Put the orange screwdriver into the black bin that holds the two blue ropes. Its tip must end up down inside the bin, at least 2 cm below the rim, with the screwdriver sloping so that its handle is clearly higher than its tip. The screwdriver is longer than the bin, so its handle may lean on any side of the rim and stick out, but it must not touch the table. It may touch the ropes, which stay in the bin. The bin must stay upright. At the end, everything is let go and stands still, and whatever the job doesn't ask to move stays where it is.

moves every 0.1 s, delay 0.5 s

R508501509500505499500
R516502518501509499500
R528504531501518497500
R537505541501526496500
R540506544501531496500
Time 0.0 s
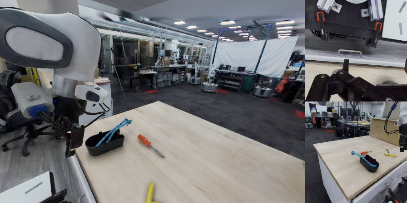C522 R433569324474596487423487563089e370470251

R539506543500533496500
R537506541499534496500
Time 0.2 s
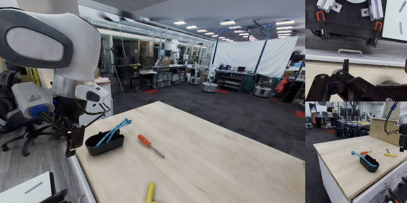C522 R434569325474596488425488564089e370469252

R535506539499535496500
R533505538499535495500
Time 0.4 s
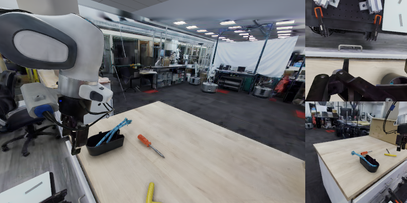C522 R437570328475597492429488570089e372468254

R532505537498535495500
R531505536498535495500
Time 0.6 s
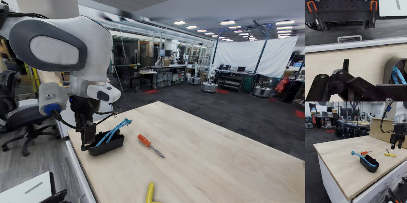C522 R444571336477597498443489582089e376466259

R531506536498534496500
R531507535498534496500
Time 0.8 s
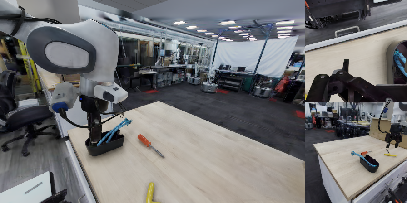C522 R448572340479598500454490588089e379465263

R531508535498535496500
R532509536497535496500
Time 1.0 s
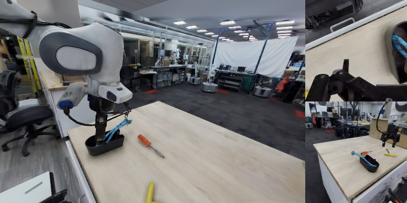C522 R453573345482598503469492595089e382464267

R533509535496535496500
R536511536495534496500
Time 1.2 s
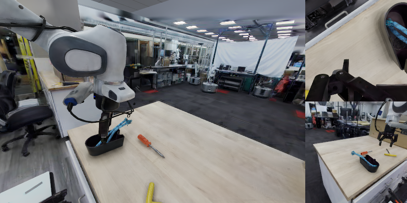C522 R457573349486599505486493599089e384464270

R538512537494534496500
R541516541494534497500
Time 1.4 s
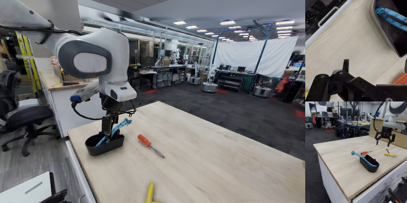C522 R461574354490599506502494600089e387464273

R544519544494534497500
R543521543495528498500
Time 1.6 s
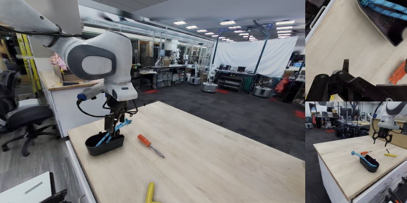C522 R465576359493599507519494598089e390464277

R540522540496522499500
R532519532497514500500
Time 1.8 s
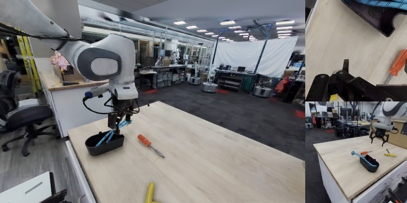C522 R469577364496600506536496593089e394464281

R525515525498508500500
R516508517498505499500
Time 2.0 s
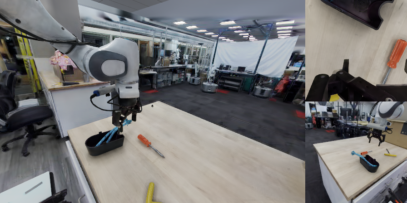C522 R474578369499600504551497586089e400465286

R509503510498503499500
R504499505
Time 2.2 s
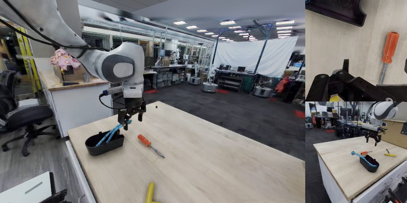C522 R479581374500600502562499578089e406467291

R502498503
R501498501
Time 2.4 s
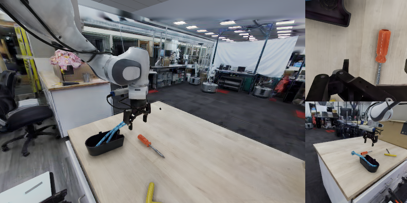C522 R483584379500600501567499574089e411470296

hold
hold
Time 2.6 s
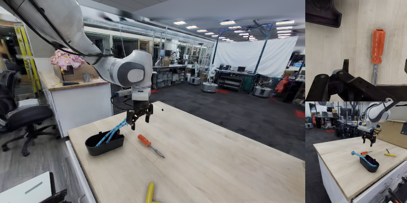C522 R486586381500600501568500573089e414471298

hold
hold
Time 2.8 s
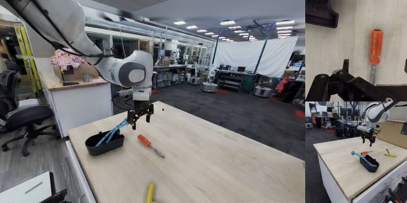C522 R486586382500600501568499573089e415472299

hold
hold
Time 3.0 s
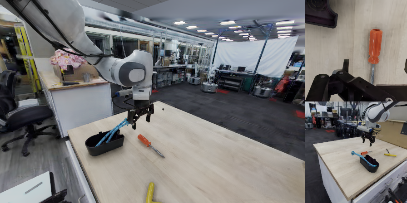C522 R487586382501600501569499573089e415472299

hold
hold
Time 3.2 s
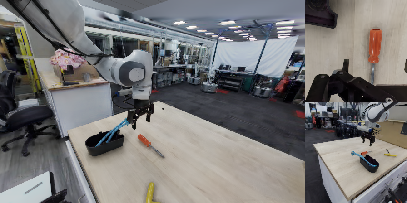C522 R487586382501600500569499572089e415472299

hold
R502508502
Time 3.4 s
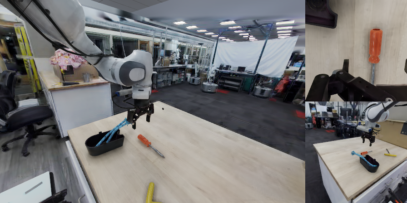C522 R486586382501600499569500572089e415472299

R504516505
R507530508
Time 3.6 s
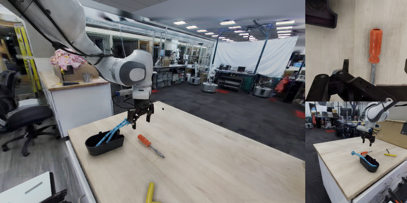C522 R486586382501600499569500572089e415472299

R509541511
R510548512
R510552511502499499500
R509546509
R508538507
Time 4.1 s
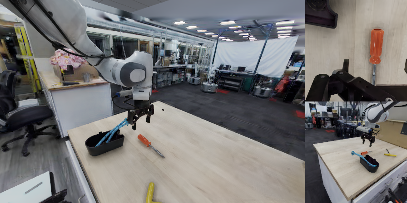C522 R487588382500600498569501572089e416473300

R507527505
R506519504
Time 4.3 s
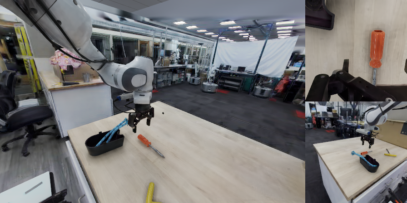C522 R487593383500600498569502572089e419474302

R506512504
R505508503
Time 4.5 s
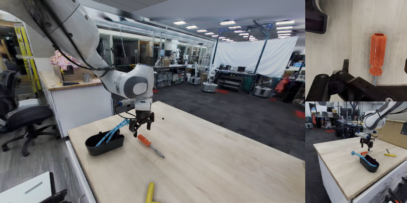C522 R488601384499600498569502572089e422477305

R505504503
R505502502
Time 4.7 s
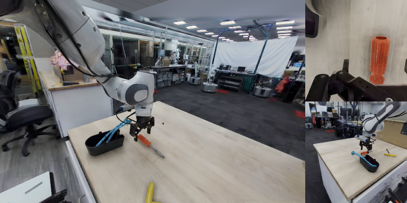C522 R488607385499600498569502572089e425479307

R505501502
R505500502
